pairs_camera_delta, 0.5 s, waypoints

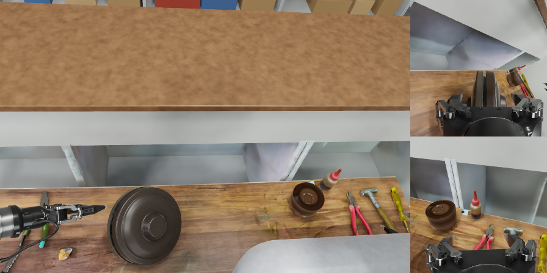R 521 232 940, -45 -28 85, 88 -32 36, 88. L -270 174 844, 75 -3 66, 65 -13 -75, 88. Camera 996, 10 -58 -81

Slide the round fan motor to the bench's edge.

L: position x=+59 y=+3 z=+50 rotation rx=-0.5 ry=+2.4 rz=+2.4
